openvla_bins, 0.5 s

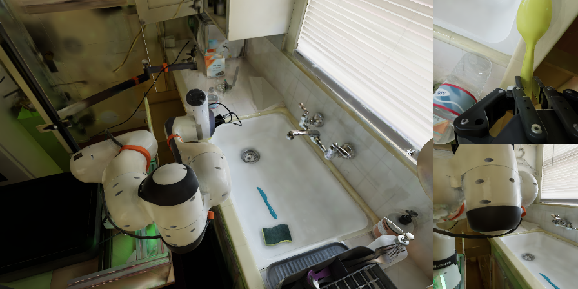R -93 -112 1110, -5 15 99, -82 56 -13, 17. Camera 1008, 0 -67 -74

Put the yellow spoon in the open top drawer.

46 97 185 111 115 175 0
